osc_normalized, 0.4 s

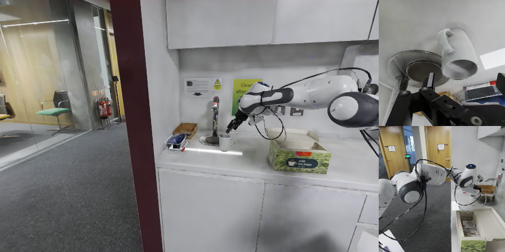R 825 -218 144, 49 9 -87, -18 98 0, 87. Camera 143 636 535, 75 -58 -31, -62 -78 -2

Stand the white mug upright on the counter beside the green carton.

[0.100, 0.019, -0.178, 0.000, 0.000, 0.000, -1.00]
